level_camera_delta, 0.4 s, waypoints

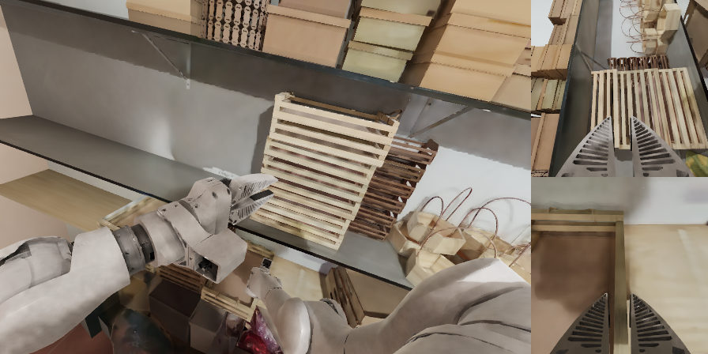R 160 899 642, 18 81 56, 95 0 -30, 34. L 50 220 375, 67 -3 74, 0 100 4, 28. Base. Head -29 31. Camera 925, 9 46 88, 98 -20 0

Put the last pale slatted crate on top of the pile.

R500500500500500500466 L476545472501506499499 B500500500
